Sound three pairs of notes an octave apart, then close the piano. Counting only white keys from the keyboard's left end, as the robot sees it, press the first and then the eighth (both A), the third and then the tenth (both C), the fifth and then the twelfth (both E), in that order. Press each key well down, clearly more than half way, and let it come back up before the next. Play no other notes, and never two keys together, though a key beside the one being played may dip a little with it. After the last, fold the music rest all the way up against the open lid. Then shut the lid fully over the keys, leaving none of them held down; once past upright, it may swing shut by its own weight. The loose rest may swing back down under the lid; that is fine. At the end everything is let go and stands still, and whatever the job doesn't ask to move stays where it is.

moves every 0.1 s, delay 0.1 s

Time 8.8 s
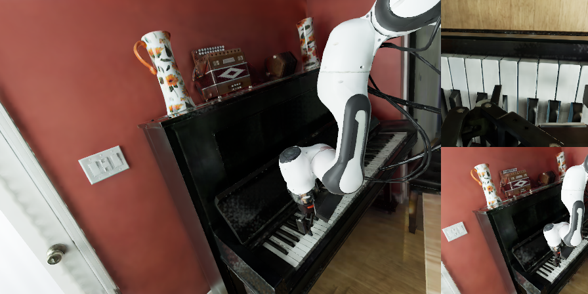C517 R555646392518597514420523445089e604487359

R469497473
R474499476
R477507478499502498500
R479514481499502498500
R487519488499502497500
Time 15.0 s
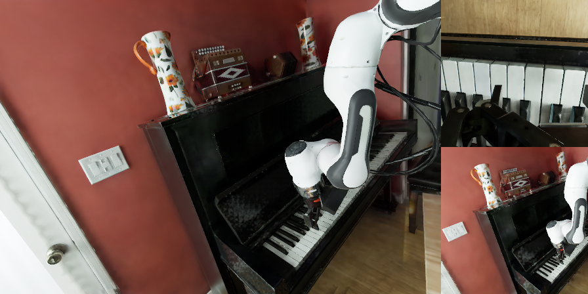C517 R562644395519597513421523444089e607485358

R470510482
R472518484
R480524490
R486528495
R492525500
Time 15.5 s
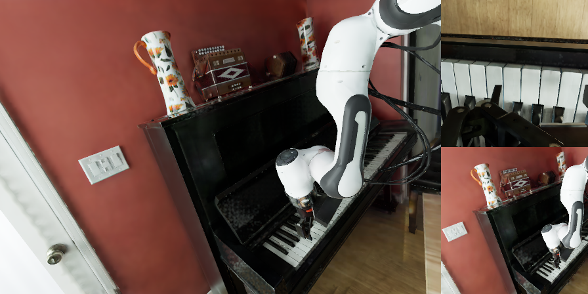C517 R553647388519597513421523444089e602487357

R494521503
R494517505
R493515504
R493495504
R493476503
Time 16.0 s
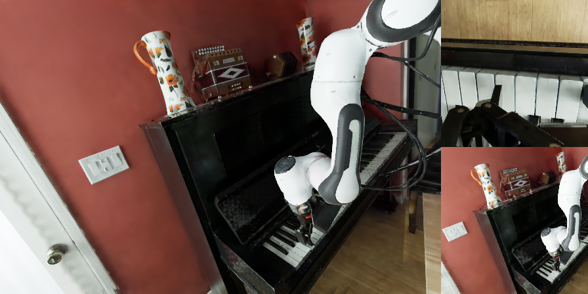C517 R552651387521597512420524445089e599490359

R506474511
R521476519
R536482524
R536489521
R537493521
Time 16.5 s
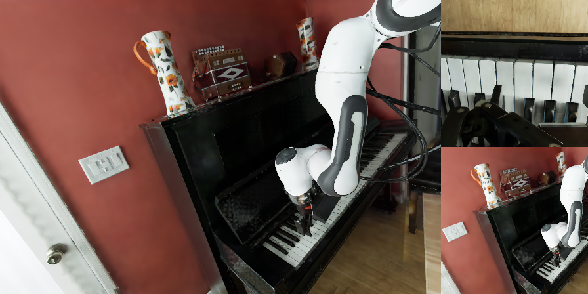C517 R556646393521597513420525446089e603487358

R536495521
R538496524501498502500
R532497521501498503500
R532498521501498503500
R533499522501497503500
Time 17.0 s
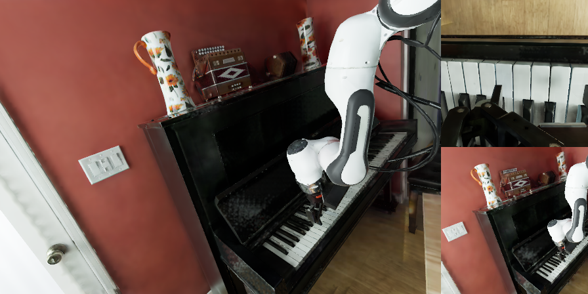C517 R570645402522597512419525447089e608485360

R536499524501497502500
R530499520501498502500
R525504517501498502500
R521509514501498502500
R513515509501497502500
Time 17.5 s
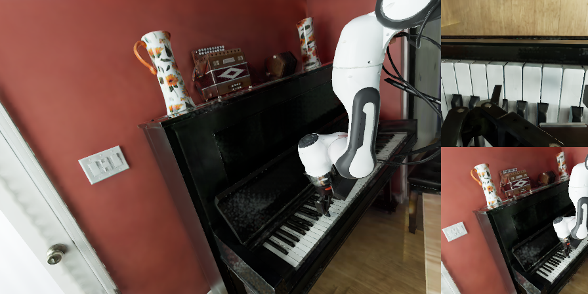C517 R582646410522597513419525447089e612485363

R506521505500498502500
R501522501
R498520500
R496517502
R495515504
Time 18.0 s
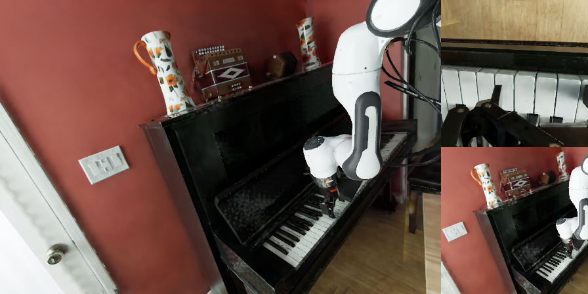C517 R586651410521597512420524445089e611487366

R494495504
R494475504
R494474504
R497478502
R502486499
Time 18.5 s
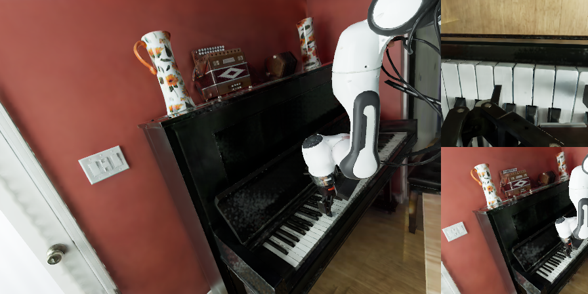C517 R584648412520597513420524446089e611486365

R504493496
R504496496
R503496497
R502496498
R501496499
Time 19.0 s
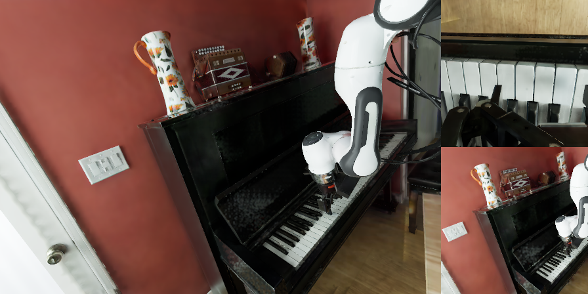C517 R585646412520597513420524445089e613485364

R501497499
hold
hold
hold
hold
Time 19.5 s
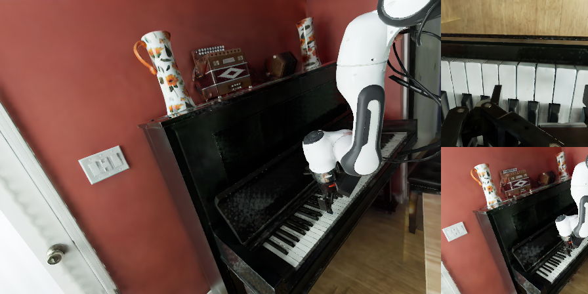C517 R585645411520597513420524445089e614483362

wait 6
R502484514507505499500
R505467528513509498500
R505461541517512497500
R502462547518512498500
R500468548518512498500
R499475549518513498500
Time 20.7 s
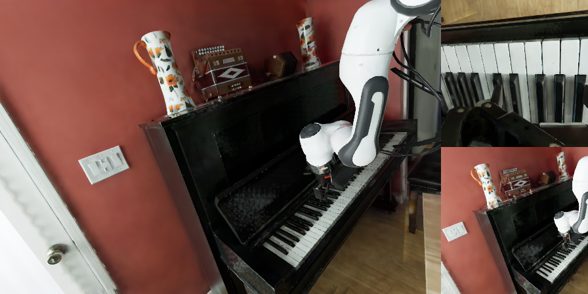C517 R587636422525594523415533458089e617481359

R499480550519513498500
R498485546517512499500
R498489546519513499500
R499493547521515500500
R500498542523516500500
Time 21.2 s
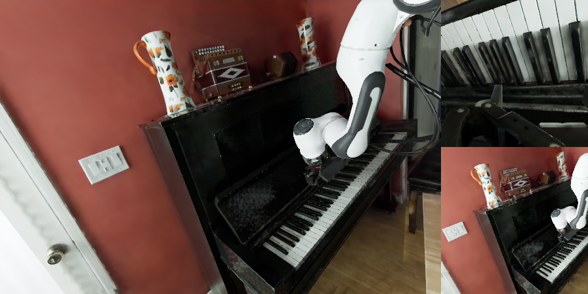C517 R589627437531587538411541480089e618480358

R501502536524516501500
R501504527521515502500
R501504520517515503500
R499496517512511503500
R498489516509508504500
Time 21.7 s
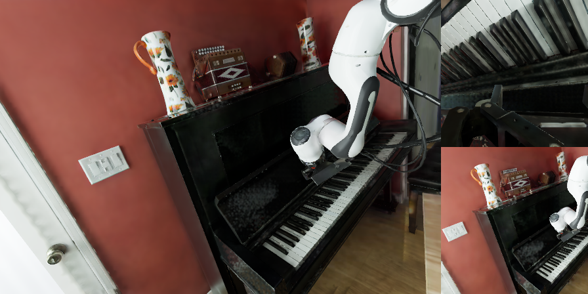C517 R592625446540578549409541508089e614482360

R496483515508507505500
R495478515507507507500
R492476515505507509500
R491477514504507510500
R488484514503507511500
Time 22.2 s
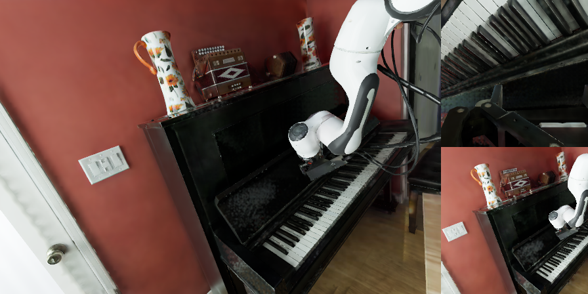C517 R592620450539577550408535519089e615481359

R486491515502508513500
R486498513502509515500
R486502511501510517500
R490491503501512520500
R493478497501514522500
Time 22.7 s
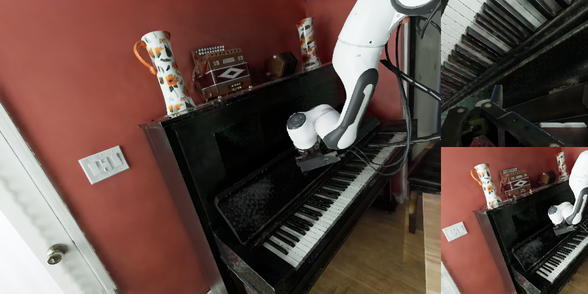C517 R589616453534582547407521531089e618480357

R495478496501510517500
R497484494501506511500
R497493493501502507500
R496500494500501504500
R496503496500500504500
